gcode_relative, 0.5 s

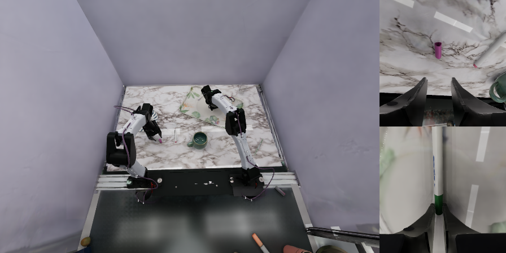R 538 -171 24, 36 -54 -76, -93 -13 -35, 11. L 263 242 70, 9 -14 -99, 48 -86 17, 37. Camera -160 42 959, 49 -1 -87, -2 -100 0

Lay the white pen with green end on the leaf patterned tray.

T1 G91 G1 X2.5 Y1.8 Z5.3 A-0.3 B-0.9 C0.3 S24.5
T2 G91 G1 X-0.2 Y-0.3 Z0.1 A-0.2 B0.1 C0.1 S38.4
